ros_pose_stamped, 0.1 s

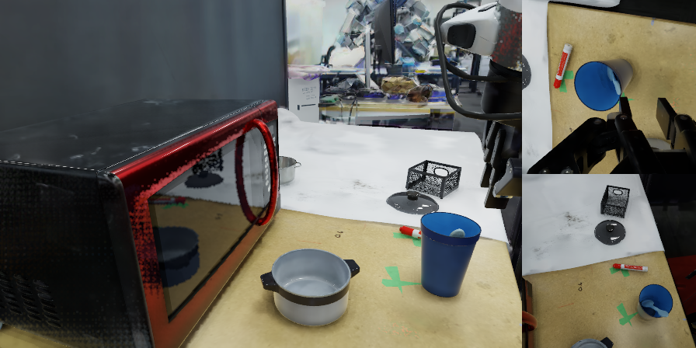R 349 103 219, 11 -36 -93, -33 87 -37, 31. Camera 316 577 394, 61 -71 -35, -77 -64 -4
pose: {position: {x: 0.3492, y: 0.1028, z: 0.2194}, orientation: {x: -0.175, y: 0.966, z: -0.188, w: 0.022}}
gripper: {position: 0.0310}

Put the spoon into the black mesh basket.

pose: {position: {x: 0.3599, y: 0.0976, z: 0.2091}, orientation: {x: -0.198, y: 0.959, z: -0.200, w: 0.038}}
gripper: {position: 0.0320}
